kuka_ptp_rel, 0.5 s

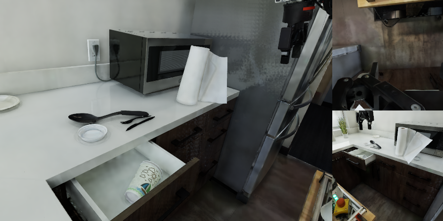R joints -3 -38 1 -132 -8 86 0, 312 -49 310, -17 -15 -97, 4 99 -16, 88. Camera 150 671 386, 62 -66 -43, -69 -72 11

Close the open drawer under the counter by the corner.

PTP_REL {A1 6.78, A2 7.00, A3 1.18, A4 -3.09, A5 -1.67, A6 12.61, A7 10.05}
